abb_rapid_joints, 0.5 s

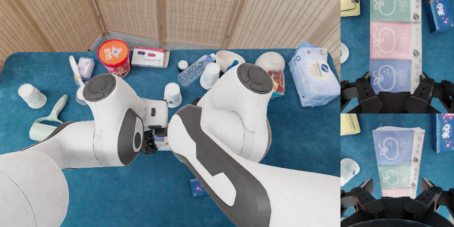R joints 15 -1 7 -139 23 140 44, 448 -27 180, -3 26 -97, -99 -11 0, 85. L joints -17 -1 -1 -147 -28 149 46, 434 81 140, 2 -26 -96, -100 -9 1, 66. Camera 236 9 848, 36 4 -93, 11 -99 0
T_ROB_R: MoveAbsJ [15.2,-0.7,6.9,-138.9,22.8,140.3,43.8], vmax, fine, tool0;
T_ROB_R: g_MoveTo 85.0;
T_ROB_L: MoveAbsJ [-17.1,-1.0,-0.8,-147.0,-28.5,148.7,45.8], vmax, fine, tool0;
T_ROB_L: g_MoveTo 66.3;

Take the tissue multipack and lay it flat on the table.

T_ROB_R: MoveAbsJ [15.2,-0.8,6.9,-139.0,22.8,140.3,43.8], vmax, fine, tool0;
T_ROB_L: MoveAbsJ [-17.1,-1.2,-0.8,-147.4,-28.5,148.9,45.7], vmax, fine, tool0;
T_ROB_L: g_MoveTo 25.5;
